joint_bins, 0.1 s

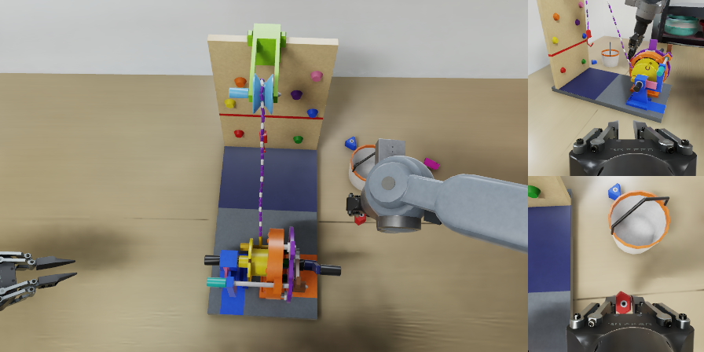R joints 39 45 -93 104 151 -16 55, 490 -198 62, 26 -2 -97, -9 -100 0, 21. L joints -10 9 70 -95 -63 -19 63, 343 331 178, 30 -84 -46, -94 -35 3, 21. Camera 152 1 913, 45 0 -90, 0 -100 0

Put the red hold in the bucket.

128 128 128 128 128 128 128 0 128 128 128 128 128 128 128 49
